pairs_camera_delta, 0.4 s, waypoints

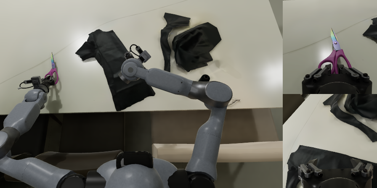R -30 -182 1205, 4 -27 96, 71 69 16, 88. L -564 -111 1392, -8 -46 88, 99 -10 4, 17. Camera 1259, -1 -41 -91

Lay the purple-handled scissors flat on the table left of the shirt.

R: rotation rx=+0.0 ry=-0.1 rz=+0.0 grip=+1 | L: position x=+1 y=+2 z=+2 rotation rx=-0.1 ry=+0.3 rz=-0.1 grip=-17
